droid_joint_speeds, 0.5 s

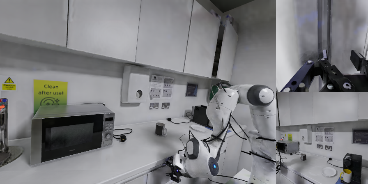R joints 51 20 10 -137 -102 135 60, 351 411 -71, 77 3 -64, -64 -2 -77, 50. Camera -132 960 489, 86 -50 -9, -49 -87 10

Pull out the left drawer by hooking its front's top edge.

[-0.01, 0.08, -0.01, 0.05, -0.06, 0.00, 0.04, 0.43]
